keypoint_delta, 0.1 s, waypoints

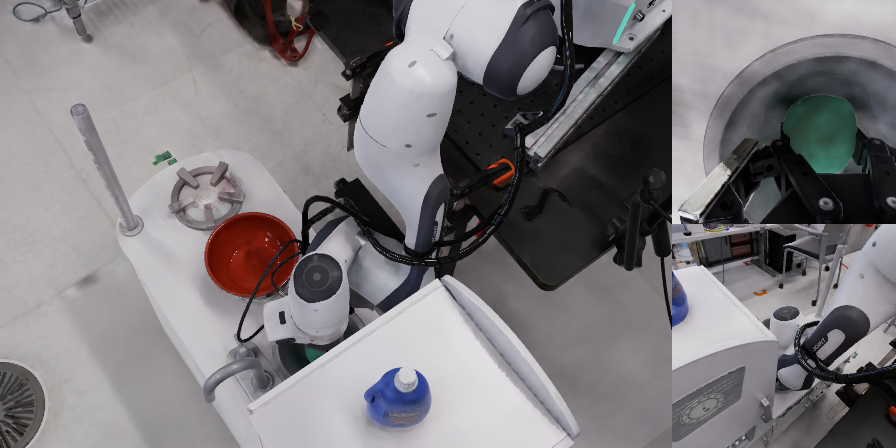R -22 1419 492, 1 100 5, 82 2 -58, 51. Camera 1381, 0 89 46, 100 0 0

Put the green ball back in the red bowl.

R502492500533501476467499524
